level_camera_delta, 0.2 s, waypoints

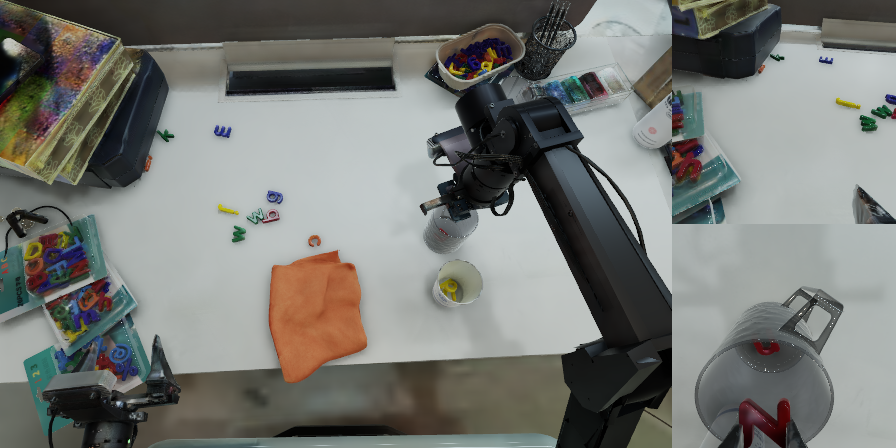R 202 626 279, -1 100 9, 93 -2 36, 21. L -300 638 64, -9 20 98, 99 -3 10, 88. Camera 755, 0 93 37, 100 0 0

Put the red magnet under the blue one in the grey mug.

R499526498493500500495 L500500500
